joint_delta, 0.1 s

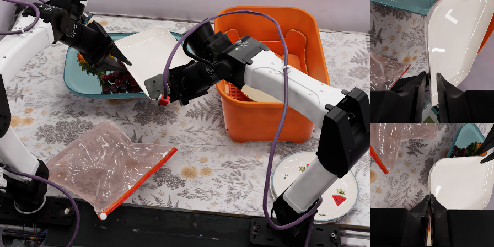R joints 53 74 72 -45 -19 -75, 193 -3 246, 12 71 -70, 65 48 59, 2. L joints -16 77 72 -48 23 -60, 288 126 235, 43 -52 -74, 43 -60 68, 15. Camera -694 -139 1145, 66 8 -74, 12 -99 0

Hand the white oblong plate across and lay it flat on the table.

R499499502500506500498 L501498501491518501501
